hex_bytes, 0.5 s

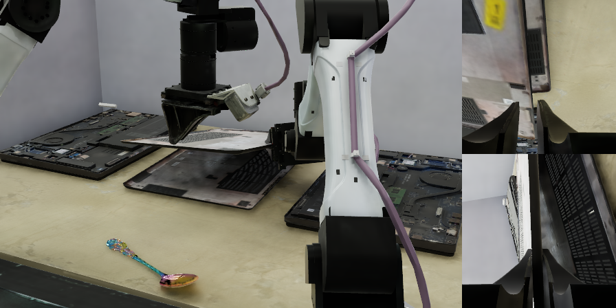R 80 357 1081, -8 32 94, 9 95 -31, 7. L -84 307 979, -1 100 0, -49 0 -87, 14. Camera 418, 0 33 94, 100 0 0

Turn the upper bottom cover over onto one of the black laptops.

7E36EA7C49E380B7AAFFF898962706B0D93565FB22
